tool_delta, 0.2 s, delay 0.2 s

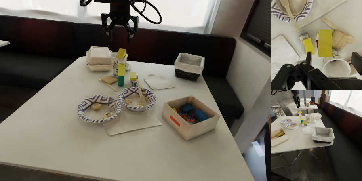R -53 187 665, 1 100 0, -97 1 23, 73. Camera 397, 3 53 84, 100 -6 0

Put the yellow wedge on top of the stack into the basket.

R493492539499500501501
